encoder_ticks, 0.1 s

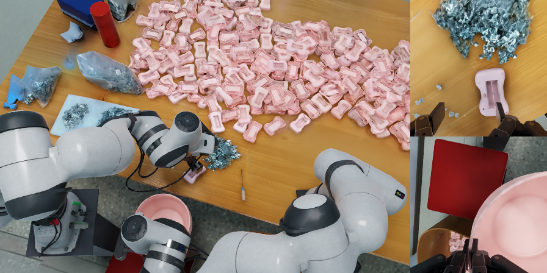R joints -33 -45 131 -108 50 127 -8, -152 121 34, -7 -4 -100, 98 -19 -6, 7. L joints 54 -19 -128 -138 -25 145 -2, 159 15 63, 1 3 -100, -79 -62 -2, 73. Camera -264 -29 1292, 39 -2 -92, -2 -100 1
1677,1536,3538,819,2617,3495,1962,7,2668,1832,590,481,1761,3698,2026,73

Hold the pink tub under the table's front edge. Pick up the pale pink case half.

1595,1428,3610,916,2691,3539,1894,0,2658,1786,569,521,1709,3689,1926,74
